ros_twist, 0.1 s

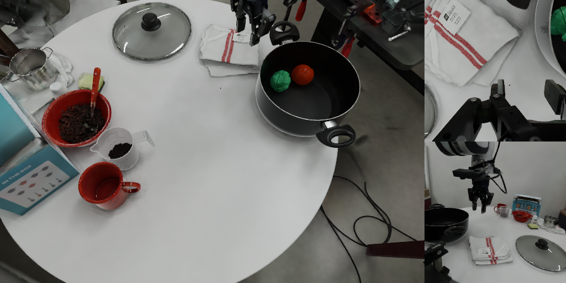R 470 16 160, 0 0 -100, -2 100 0, 51. Camera 827 430 661, -24 -38 -89, -85 53 0

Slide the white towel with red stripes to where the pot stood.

twist: {linear: {x: 0.017, y: -0.051, z: -0.016}, angular: {x: 0.00, y: -0.01, z: -0.71}}
gripper: {position: 0.051}
